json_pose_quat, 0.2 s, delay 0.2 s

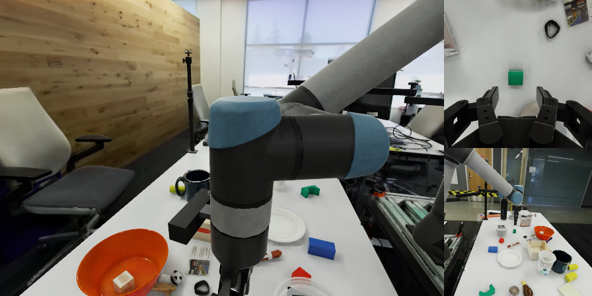R 481 325 106, 0 0 -100, -13 -99 0, 52. Camera 445 553 437, 24 -91 -34, -97 -26 1
{"arm": {"position": [0.481, 0.325, 0.106], "rotation": [0.001, 0.998, -0.064, -0.002], "gripper": 0.052}}

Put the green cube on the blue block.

{"arm": {"position": [0.484, 0.329, 0.105], "rotation": [0.000, 0.997, -0.071, 0.002]}}
